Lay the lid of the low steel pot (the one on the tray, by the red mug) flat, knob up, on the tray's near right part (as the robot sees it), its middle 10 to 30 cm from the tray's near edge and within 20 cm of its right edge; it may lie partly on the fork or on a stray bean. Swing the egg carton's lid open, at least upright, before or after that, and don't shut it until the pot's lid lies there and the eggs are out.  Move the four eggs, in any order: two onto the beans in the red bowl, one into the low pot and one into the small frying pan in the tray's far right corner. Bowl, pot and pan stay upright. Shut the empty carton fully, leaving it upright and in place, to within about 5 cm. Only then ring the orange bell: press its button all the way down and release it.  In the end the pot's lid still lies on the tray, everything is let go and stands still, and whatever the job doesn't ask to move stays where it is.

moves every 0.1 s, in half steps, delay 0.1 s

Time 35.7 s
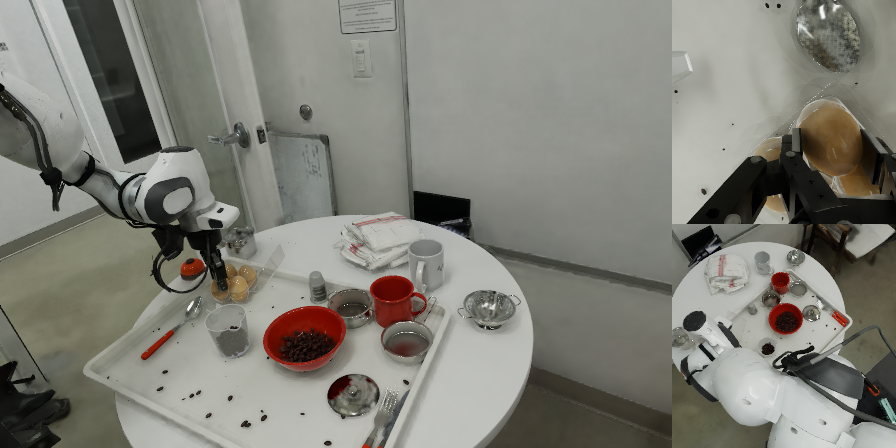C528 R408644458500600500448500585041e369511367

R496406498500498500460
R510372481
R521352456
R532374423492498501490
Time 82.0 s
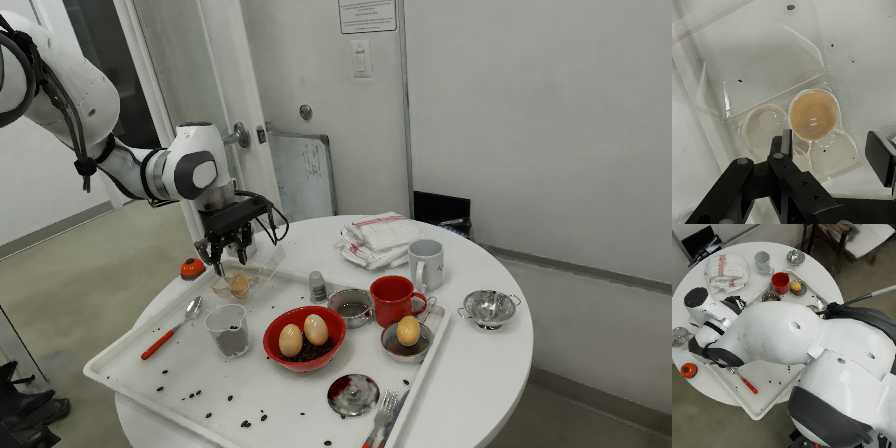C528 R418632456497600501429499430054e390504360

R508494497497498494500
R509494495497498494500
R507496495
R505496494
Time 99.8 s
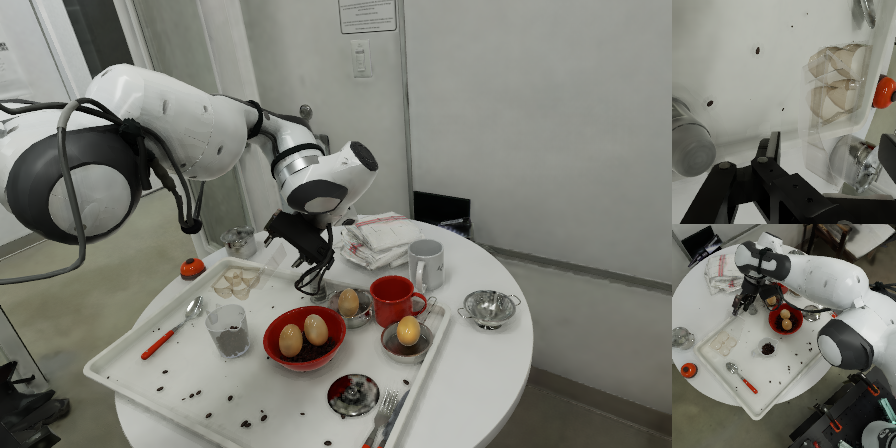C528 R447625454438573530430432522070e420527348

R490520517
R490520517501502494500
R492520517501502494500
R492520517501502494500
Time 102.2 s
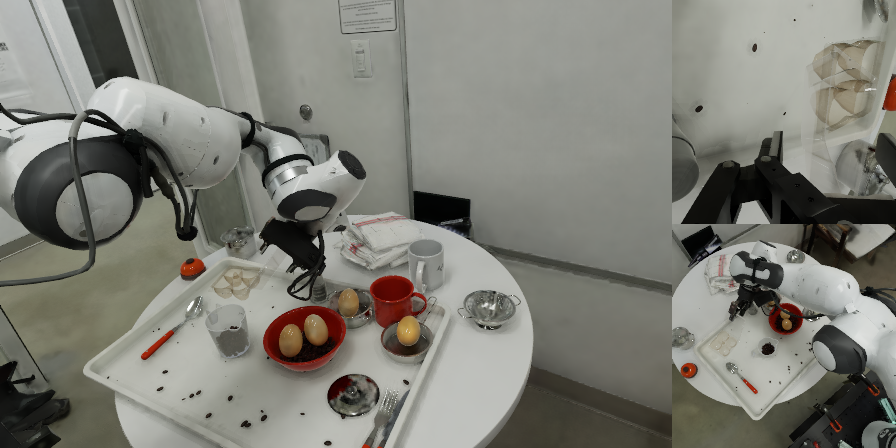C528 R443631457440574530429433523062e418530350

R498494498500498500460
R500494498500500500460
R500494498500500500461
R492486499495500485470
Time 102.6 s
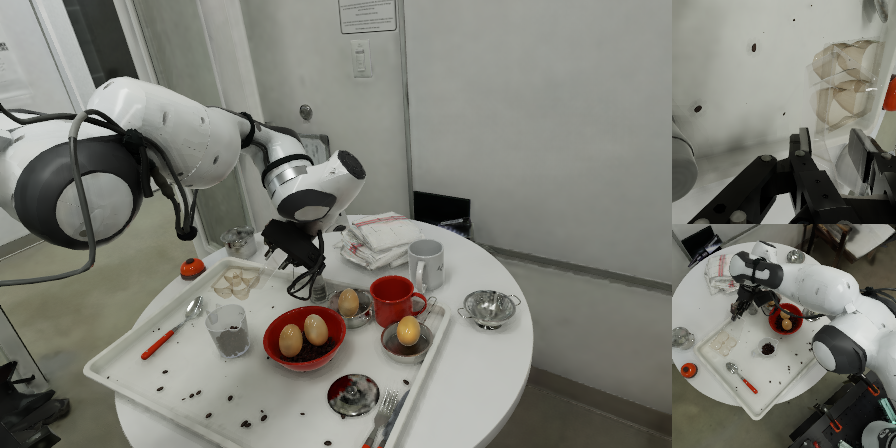C528 R443631457440574530429433523030e418529351

R486478501491498471470
R476470502486498460470
R466466499481498454490
R461466492479498450490
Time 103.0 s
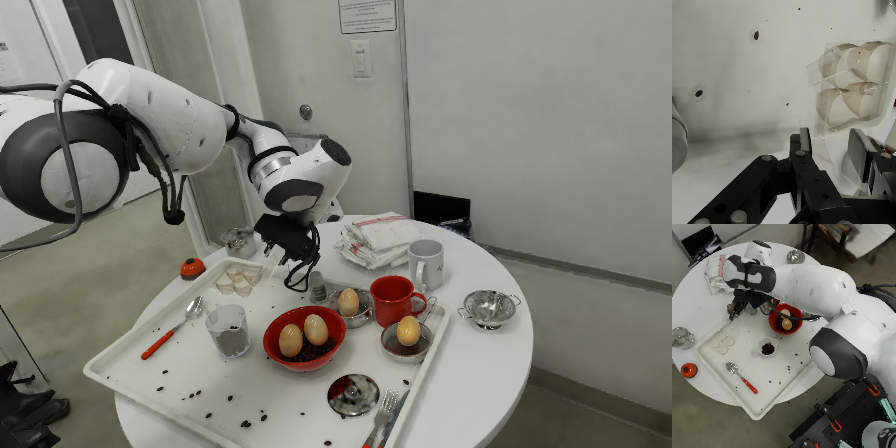C528 R443629460450582529421443524030e414522353

R461470486479498450490
R462476482479500450490
R464480480479500450490
R464484482481500450490
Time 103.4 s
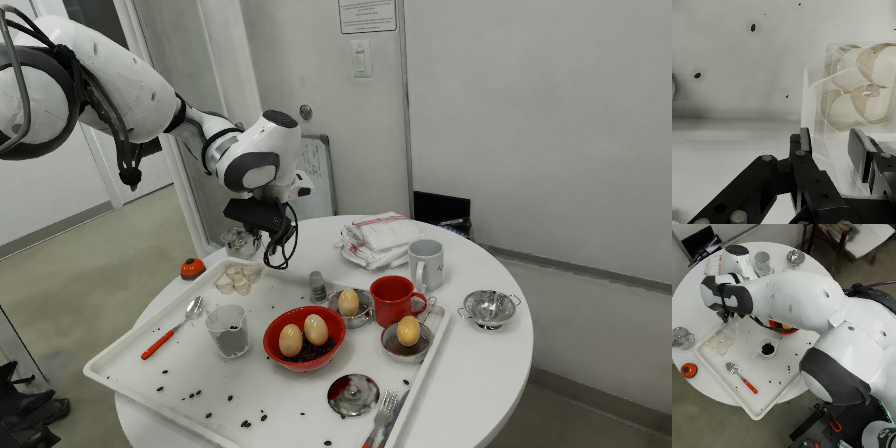C528 R438624462473594521410467528030e402509357

R461486486481500450490
R459488490483498450490
R458490494483498452490
R458494496483498452490
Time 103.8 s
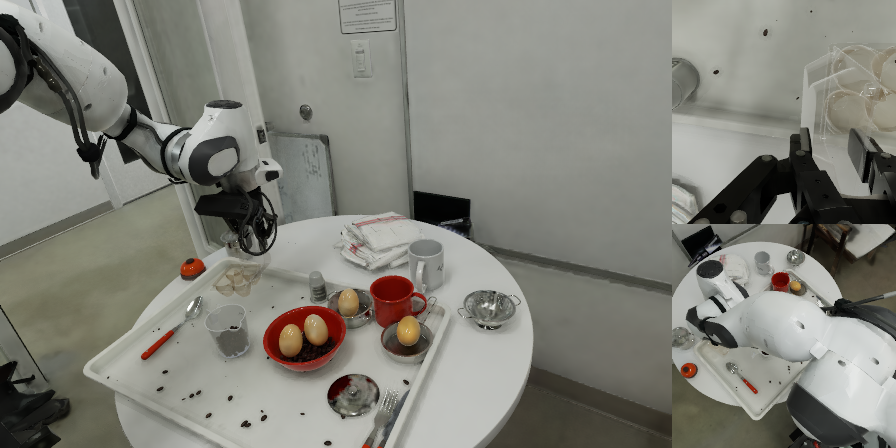C528 R433622462497599512405494531030e388503360

R458498498483498450490
R462502500485498452490
R464506502486498458490
R471512505489498465490
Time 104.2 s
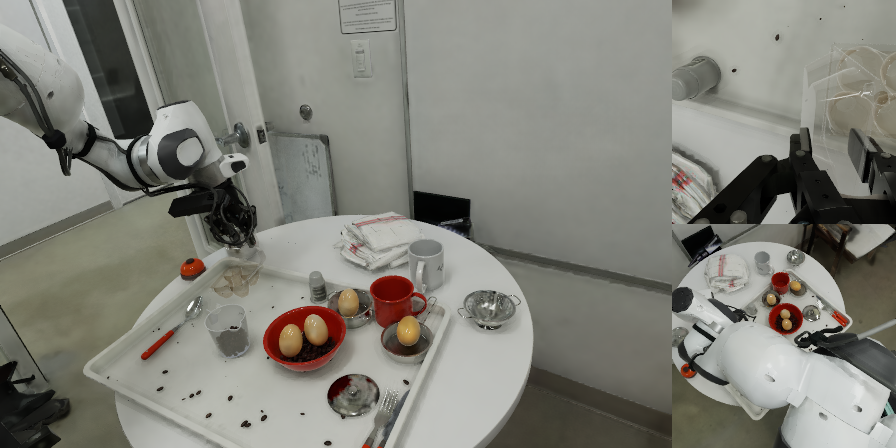C528 R427620462521598504407519530030e375501363

R483518504492498475490
R490522503492498477490
R490522503490498477490
R485520505488496475490
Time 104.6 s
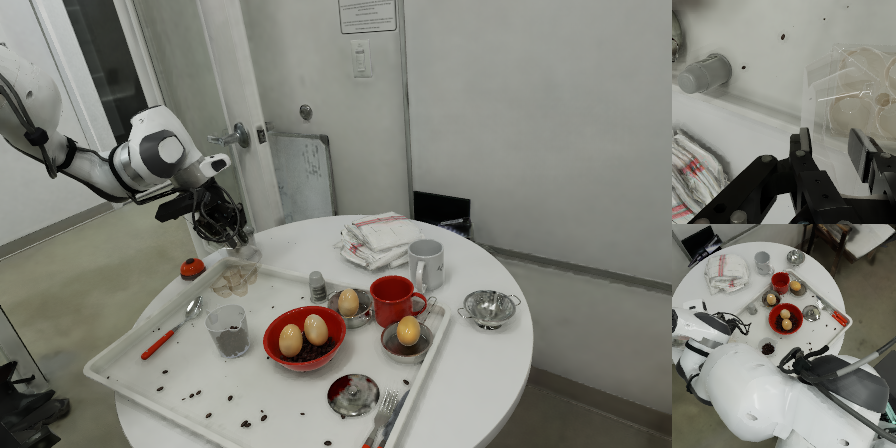C528 R425620463533594501410531530030e366502364

R477520508488496475490
R477520510490496479490
R483518510491496485490
R489518509493498489490
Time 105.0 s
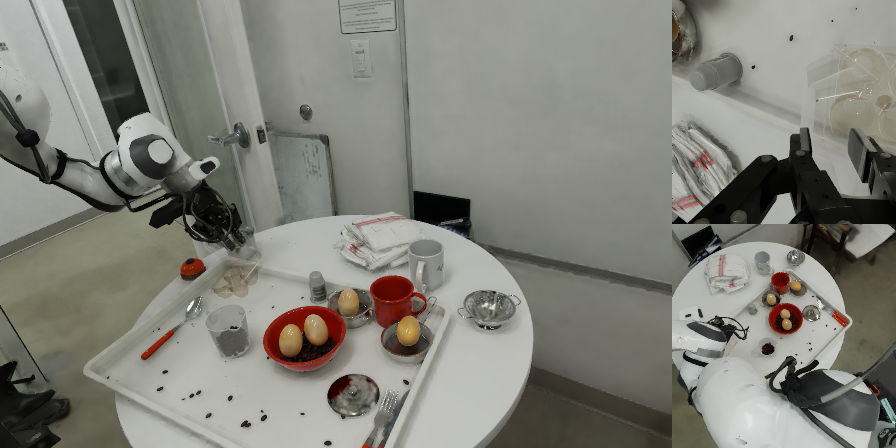C528 R423620463541591499413540529030e362504365

R495516508493498493490
R497514506493498493490
R495514508492498495490
R493514507494498495490
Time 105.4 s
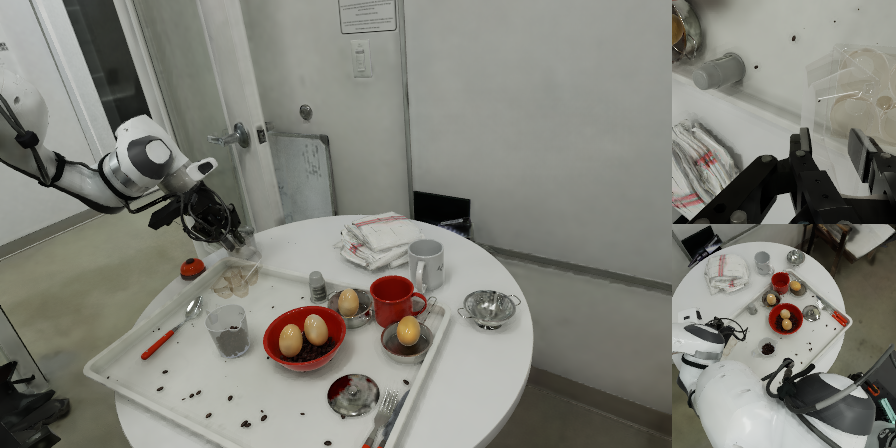C528 R423621463544590497414543528030e360506365

R491514507
R491510505
R494506501
hold
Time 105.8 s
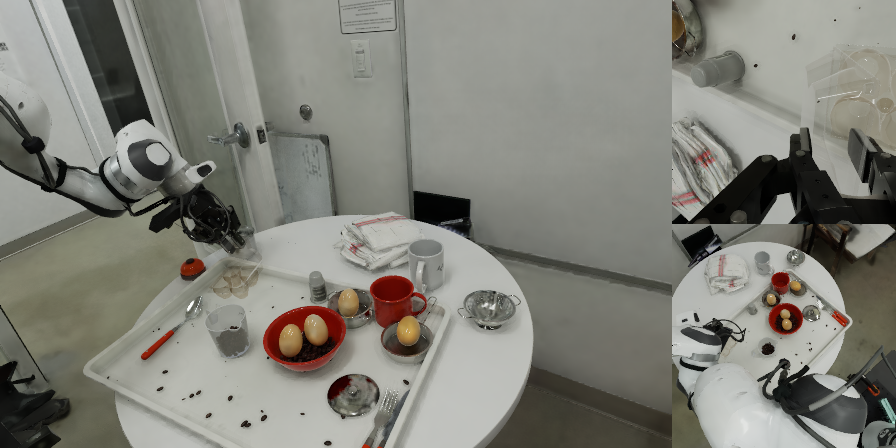C528 R422623464546589496415546527030e360508366

R498496498
R500496498
R500496498
R500496496
R500498496
R498498496
R498498498
R496496498
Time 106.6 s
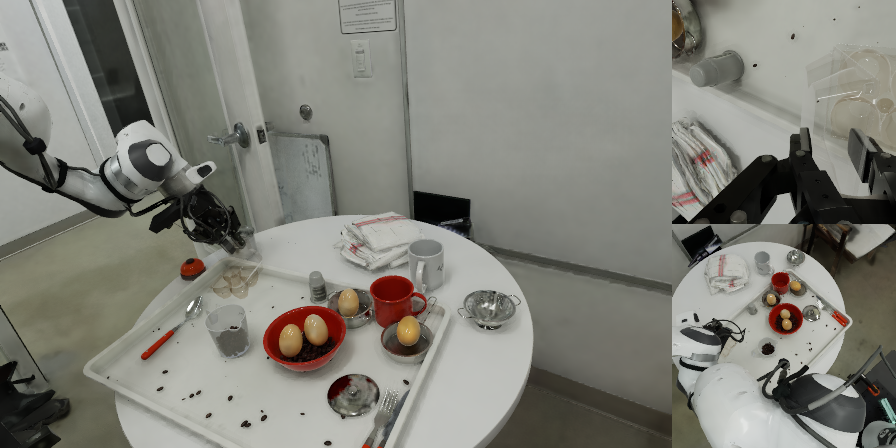C528 R422623464546589496415545527030e360509366

R496496498
R498498498
R498496496500500502530
R498494496500500502530
R472506503501500512530
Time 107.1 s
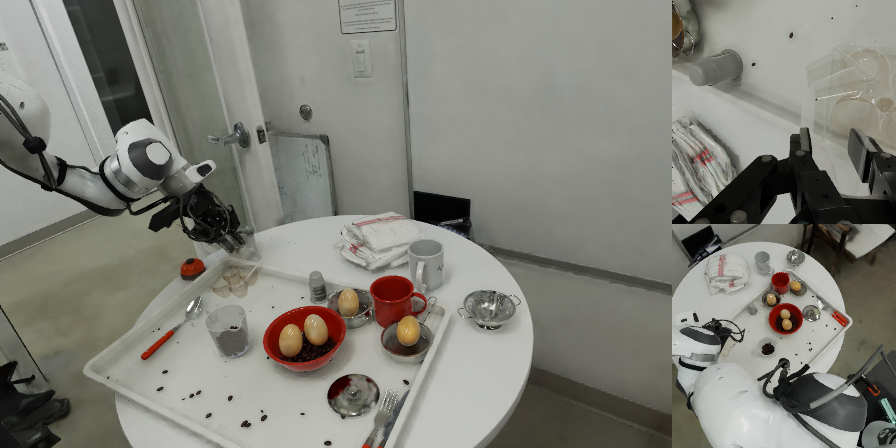C528 R422622464546589496415545527034e361508366

R442520512502500522522
R436526514502500524514
R428532521503502530505
R431532523503500534500
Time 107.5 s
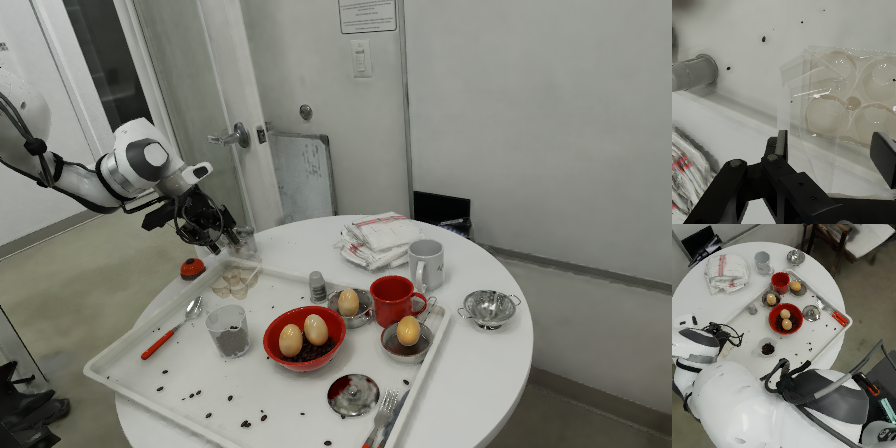C528 R415624466538592497412537529060e362507366

R439532522503500532500
R450526521503500532500
R458522518501500530500
R464518516501498526500
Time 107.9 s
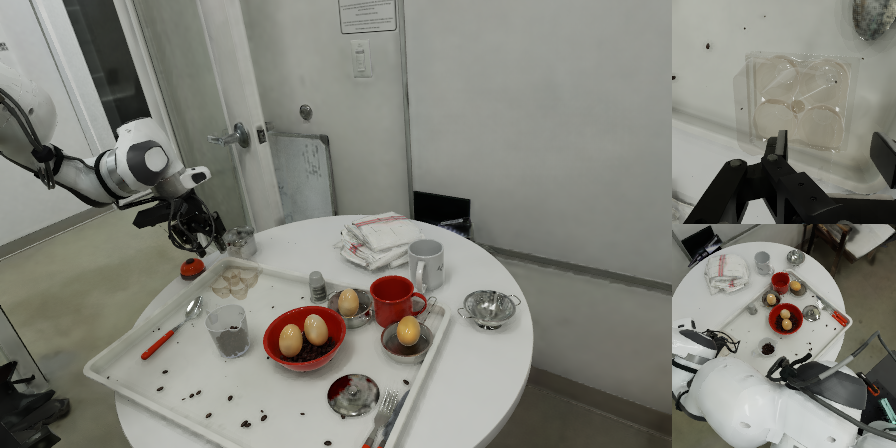C528 R405627468523597498407523530060e365508366

R470518515502498522500
R479518512500498518500
R477506512502498524500
R475496512501498532500
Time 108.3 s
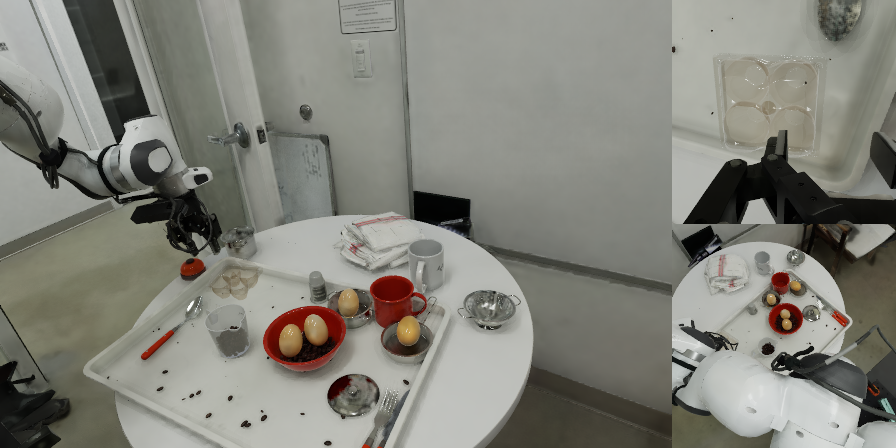C528 R400628470513599499406512531060e369508366

R485498509501498526500
R495500506500498518500
R500506502501498510500
R496512500499498506500
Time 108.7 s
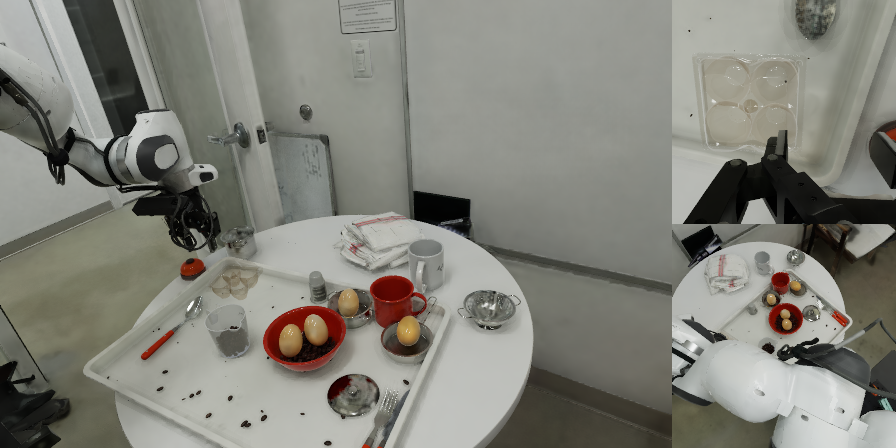C528 R398626471502600500405502530060e373508366

R494514499
R496514498
R502514500
R504512500
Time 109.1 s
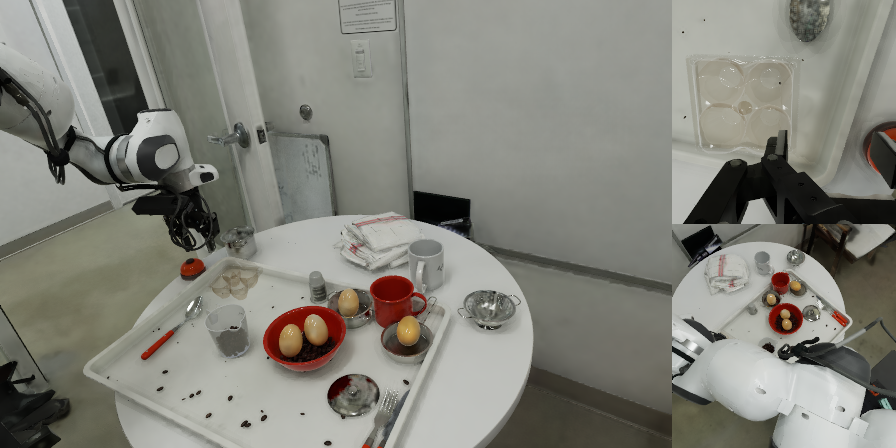C528 R396626471500600500405500530060e373508366

R508512501
R508508503
R506504505
R503502506
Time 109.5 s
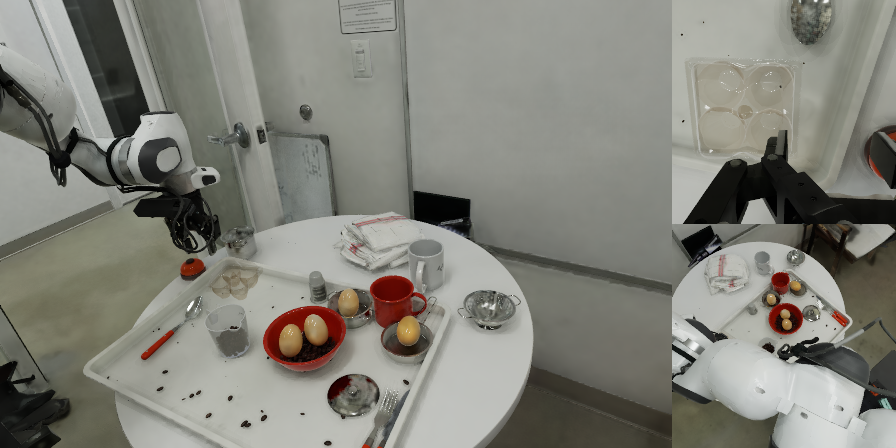C528 R397627471499600499405499530060e373509366

R500500504
hold
hold
hold
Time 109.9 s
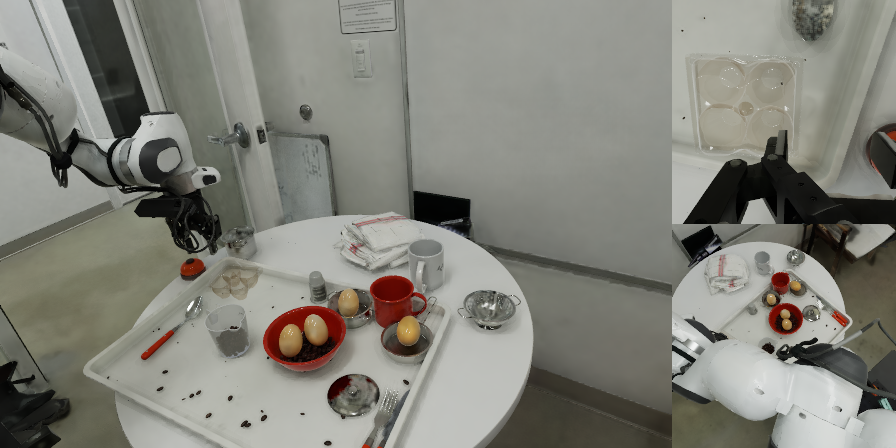C528 R397627471500600500404500529060e373510366

hold
hold
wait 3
R480498522510496499460
R461498546518490498460
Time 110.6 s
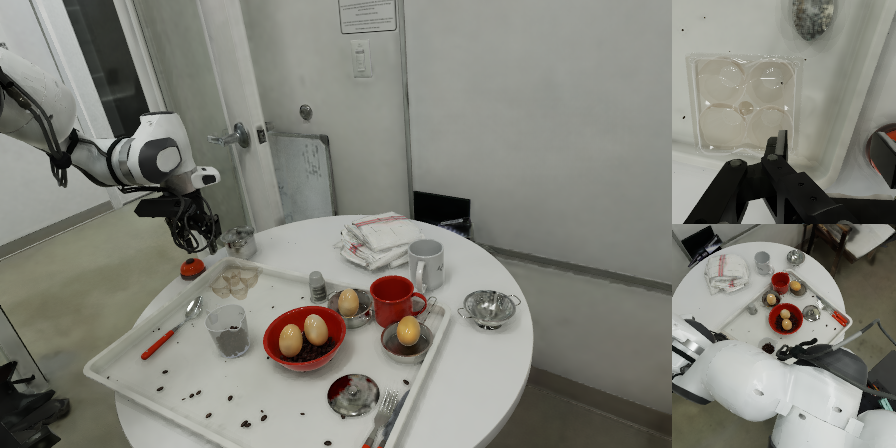C528 R397627472500600500404500529059e372510366

R445496567527484495460
R434504576531480495460
R432512578531478495462
R440516574531478495471
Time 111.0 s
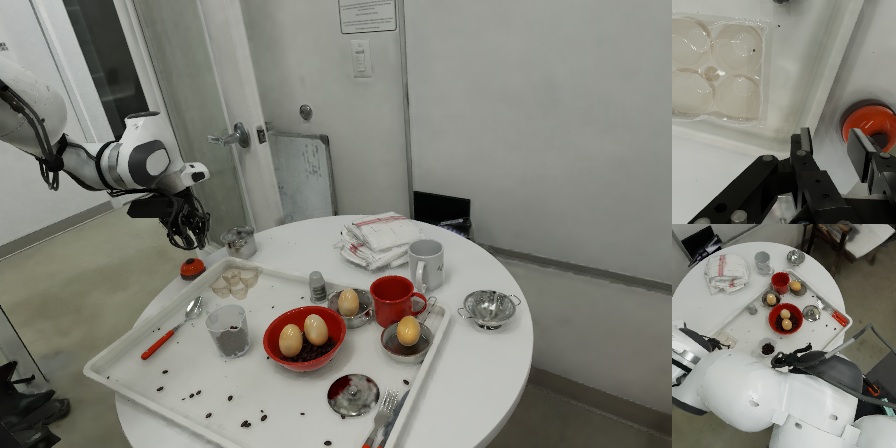C528 R389626480502599511403499523025e369511367

R458514558524482496480
R469516551521484496489
R477516546519486496500
R479516544518488498500
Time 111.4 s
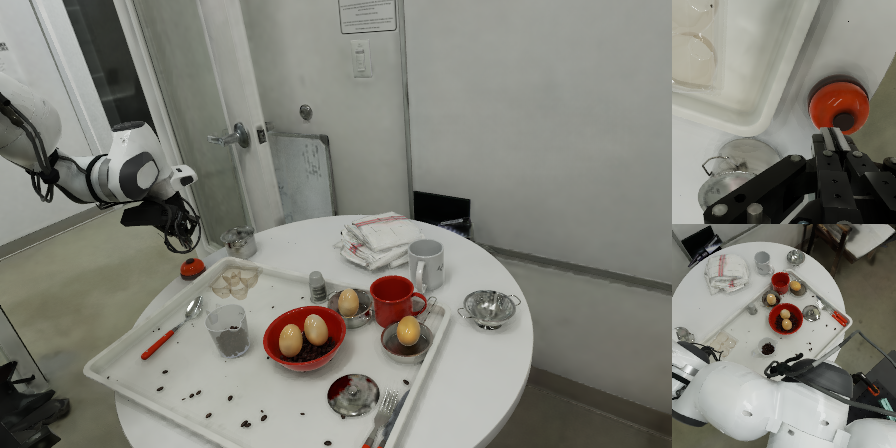C528 R382629488502598522401499515000e367514368

R480516540516488498500
R480514536514490497500
R483510532514490497500
R485506529512492497500
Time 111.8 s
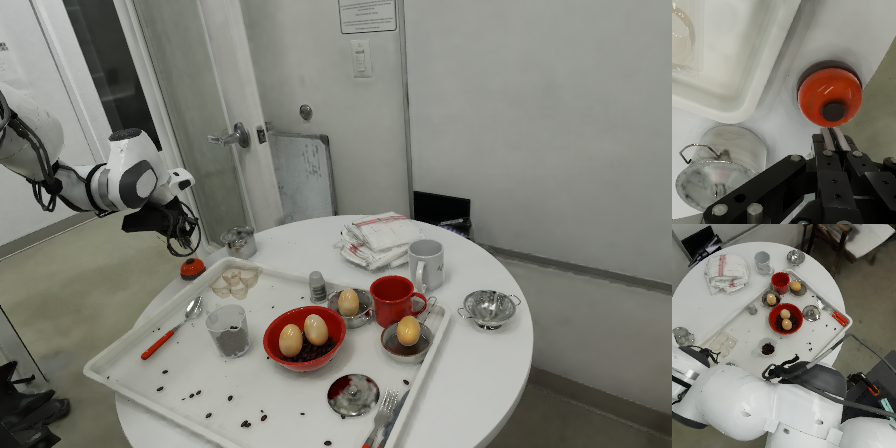C528 R379631492502596528401499511000e366518369

R487506527512492497500
R487506527512492497500
R487506525510492499500
R490504519508494499500
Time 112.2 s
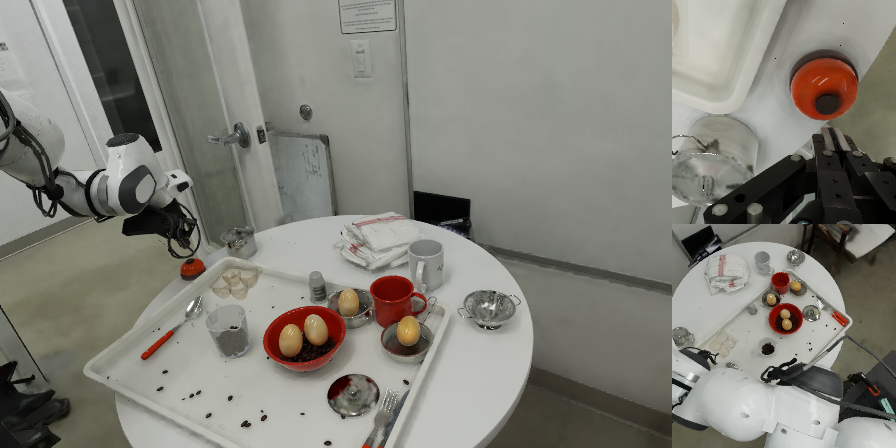C528 R377633494502595531400500508000e366520370

R494500516508496499500
R497498514506496499500
R499498512506496499500
R497498512506496499500
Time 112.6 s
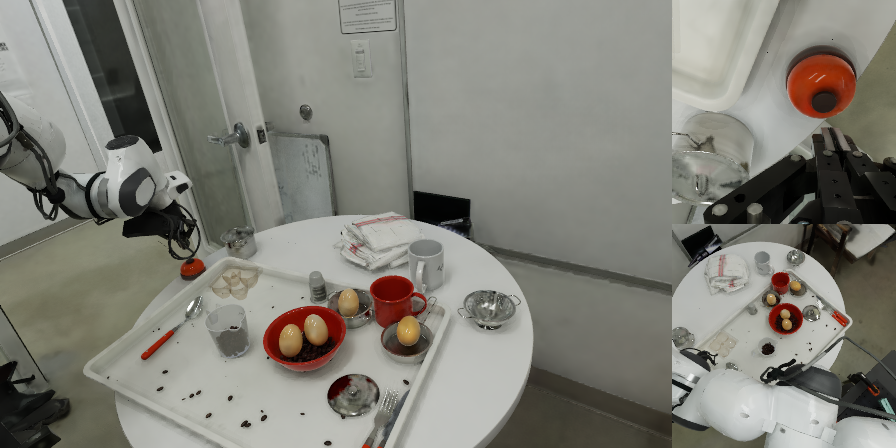C528 R377633495502594533400500507000e365521370

R499498508
R502500504
hold
R504500500
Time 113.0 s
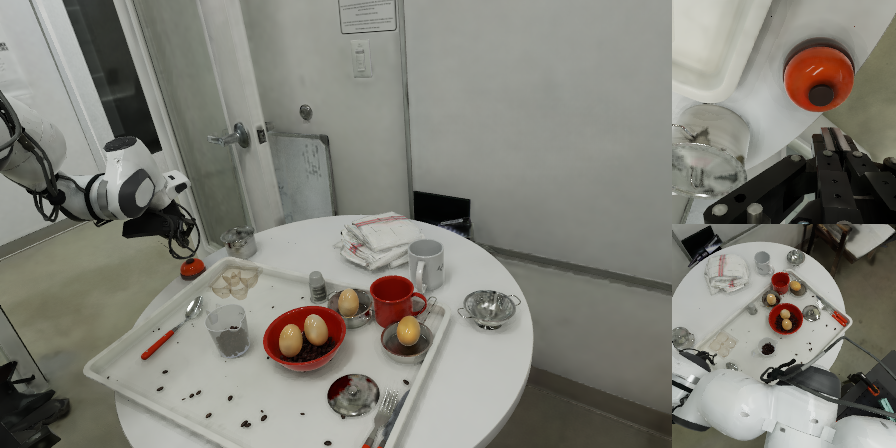C528 R376633497502594535400500506000e366522370

hold
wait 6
R500518502
R500534502
R500546504
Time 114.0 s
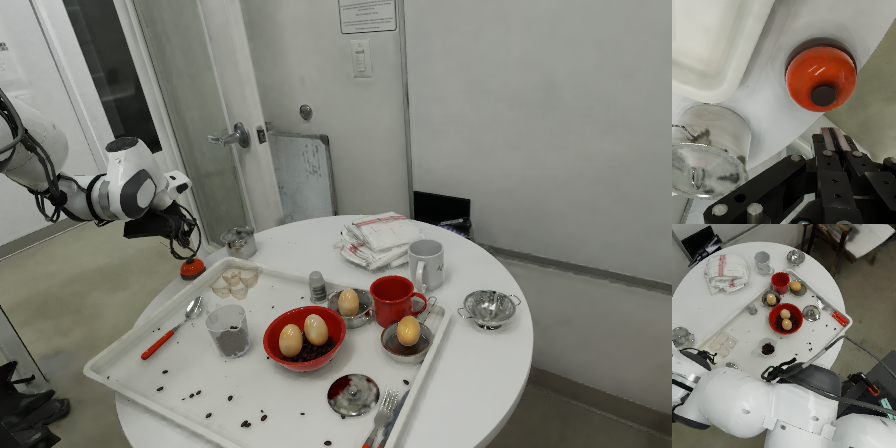C528 R376634497502594535400500506000e366523370

R499548506
R499538508
R499524510
R501512508
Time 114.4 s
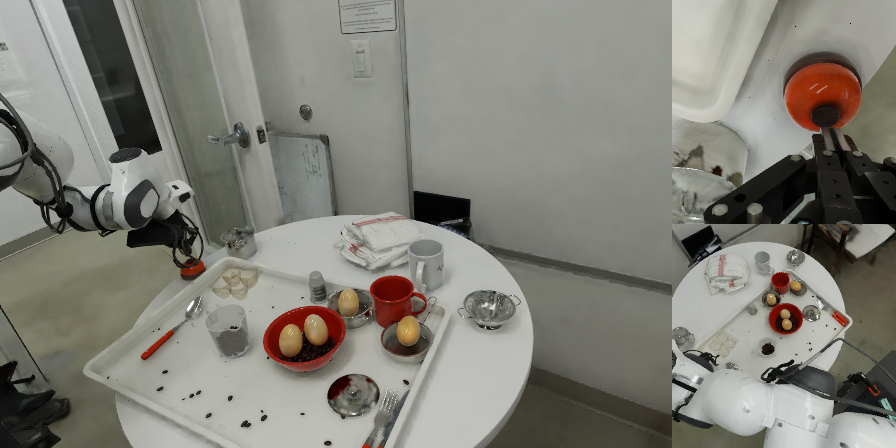C528 R376640496502594534400500505000e366527371

R501508506
R502510502
R502512498
R503516494
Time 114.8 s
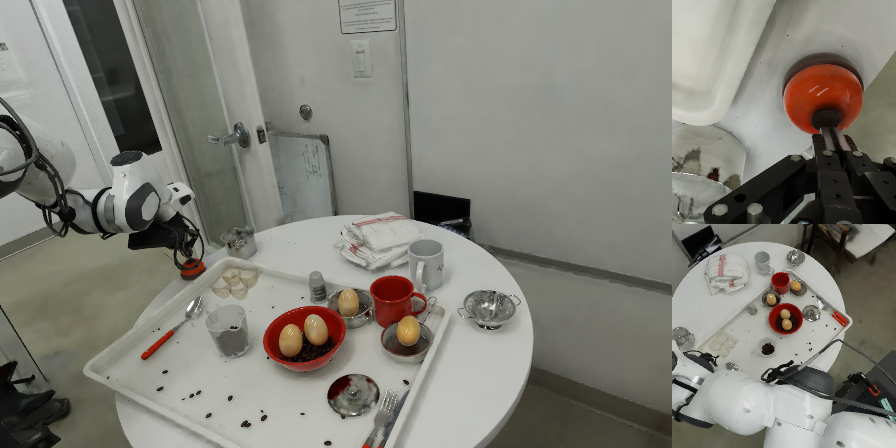C528 R376641497502594535400500505000e366529371

R501518492
R501518490
R499514490
R499510490
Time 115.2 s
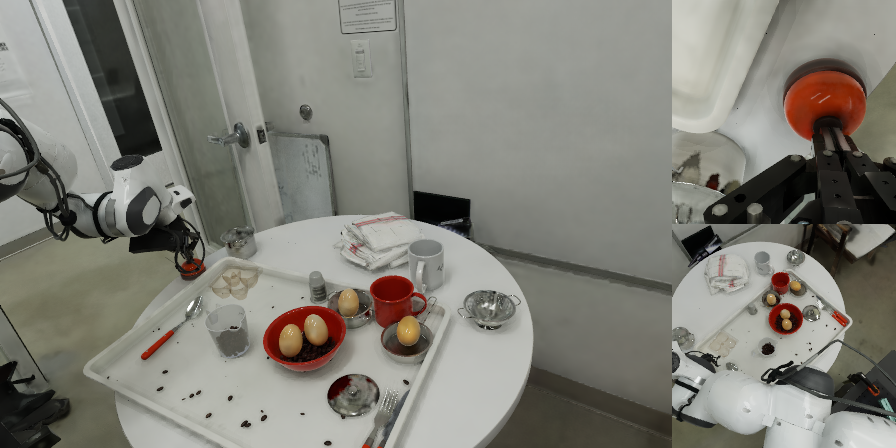C528 R376643496502593535400501505000e366530371

R499508490
R499508490
R499508490
R499508490
R499508490
R499506490
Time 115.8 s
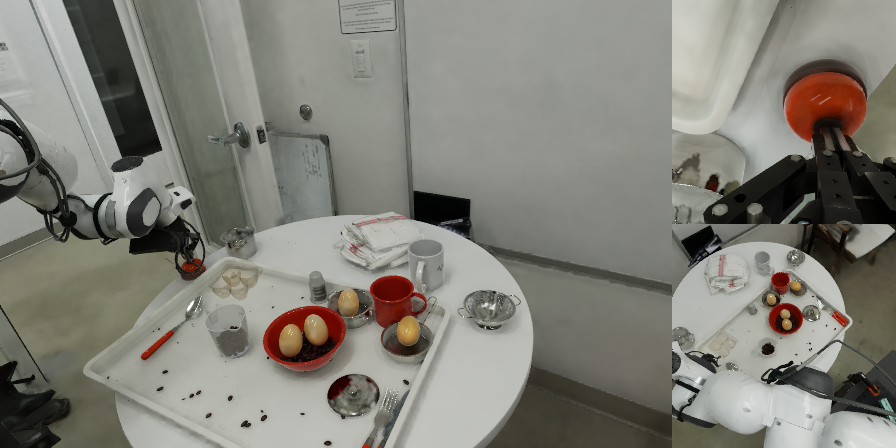C528 R376644497502593536400500505000e366530371

R499506488
R499506488
R499506488
R499506488
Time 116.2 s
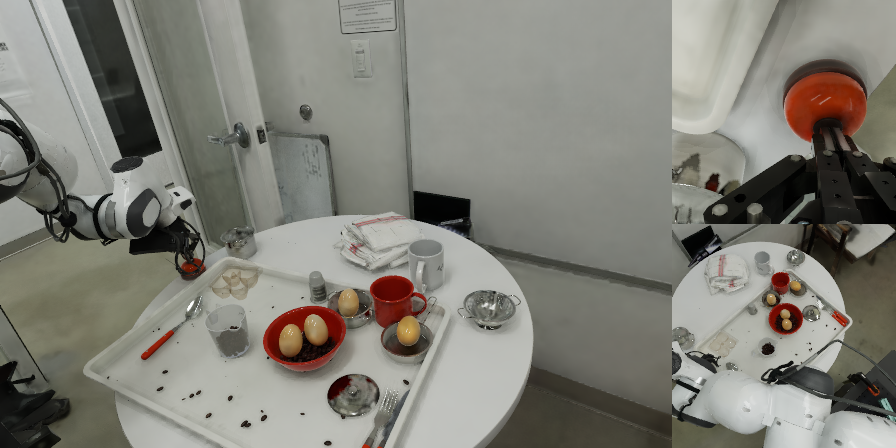C528 R376644497502593536400500505000e366530371

R499506488
R499506488
R499462472496500502540
R499416454496500502540
R496378435496500502540
R493344427498500500540
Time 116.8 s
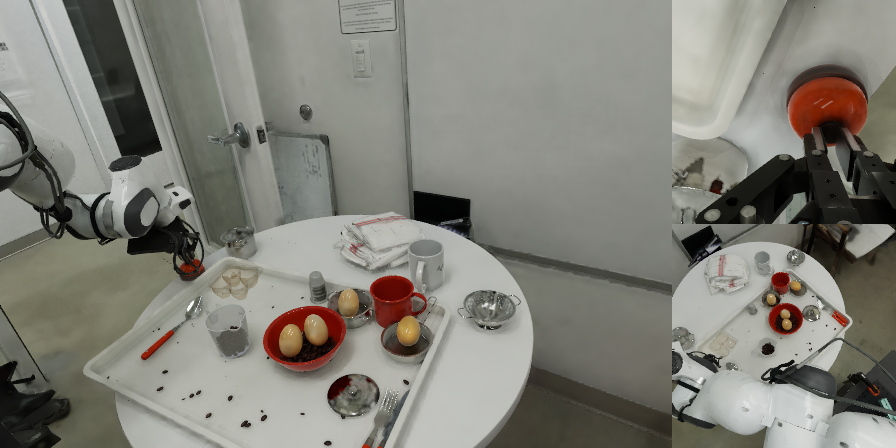C528 R376641494502594535400500506016e366525370

R494368439498498500540
R495406453498498500540
R497446470500498500540
R500474484500500498538
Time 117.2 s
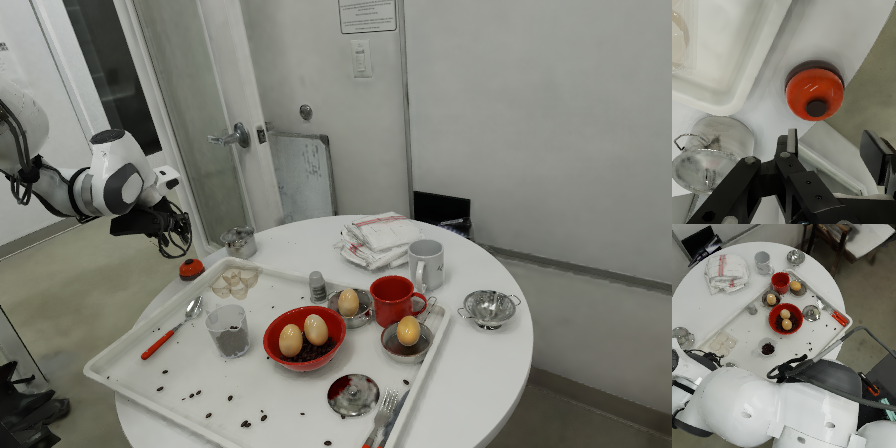C528 R375626486501594534400499506051e366507366

R502484498502500498529
R503482508504500498520
R505478513504500498512
R503480510
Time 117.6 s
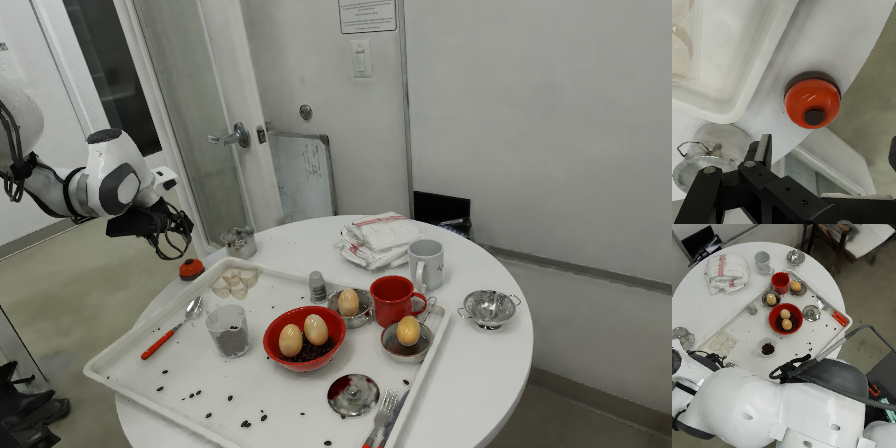C528 R375625484501594534400499506083e366504365

R503484508
R504492504
hold
R500504498
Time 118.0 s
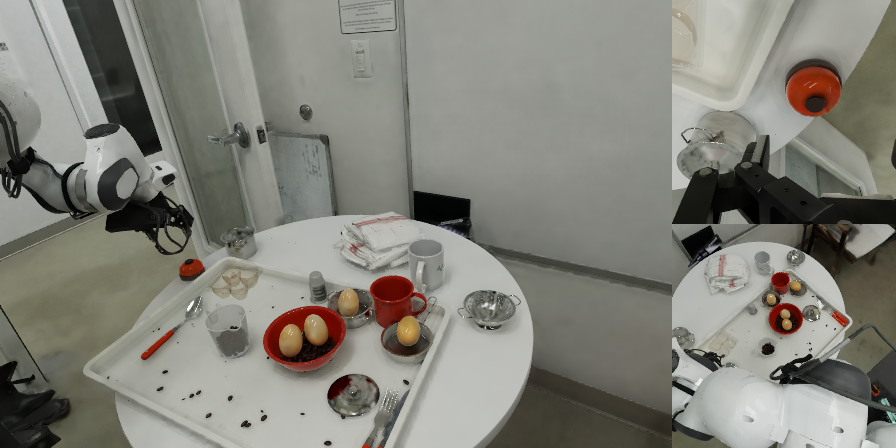C528 R375622485502594535400500506085e365503364

R500506498
R500506500
R500504500
hold
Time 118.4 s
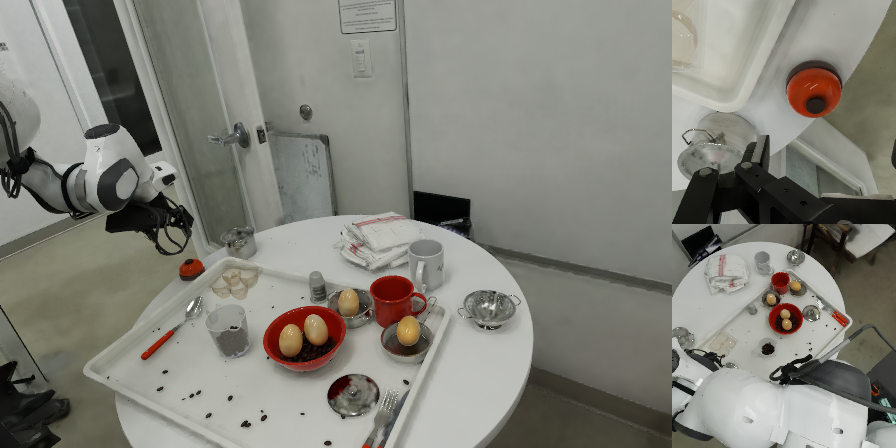C528 R376623485502594535400500506085e365503364

hold
hold
hold
hold
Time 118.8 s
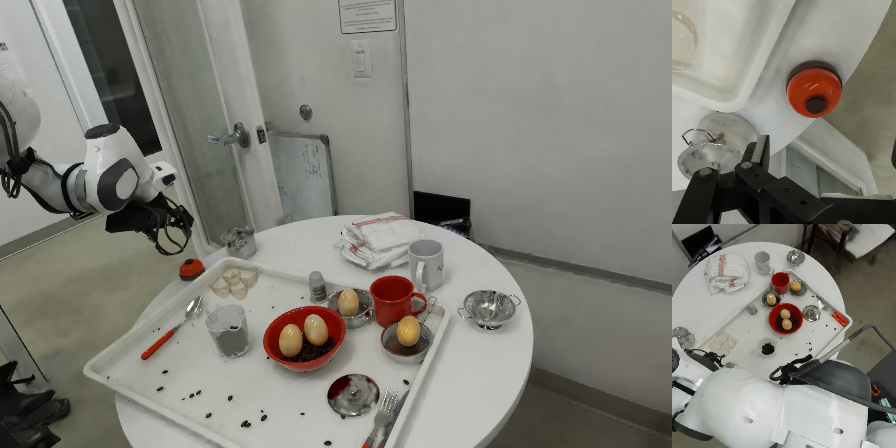C528 R376623485502594535400500506085e365503364

hold
hold
hold
hold
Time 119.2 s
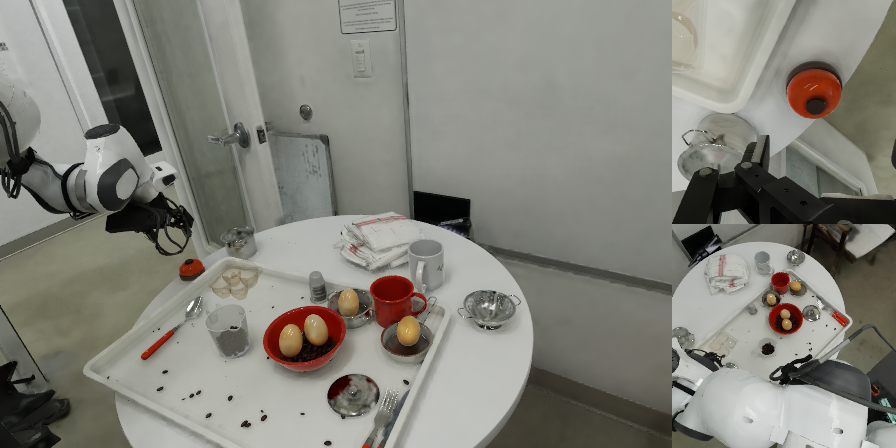C528 R376623485502594535400500506085e365503364

hold
hold
hold
hold
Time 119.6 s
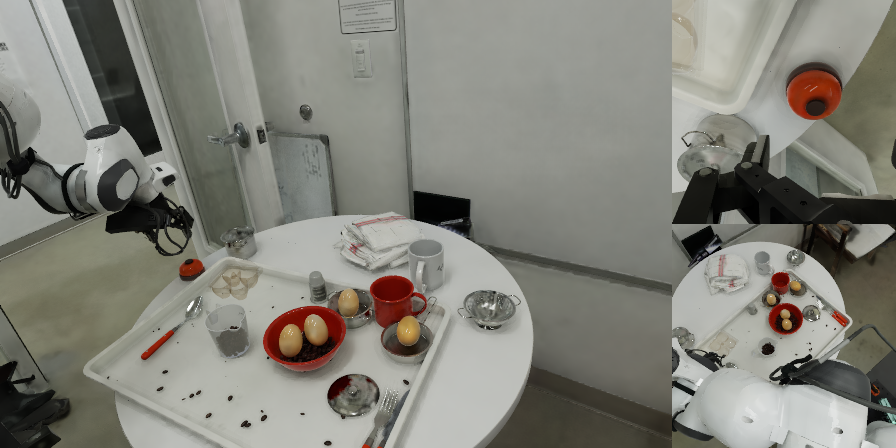C528 R376623485502594535400500506085e365503364

done
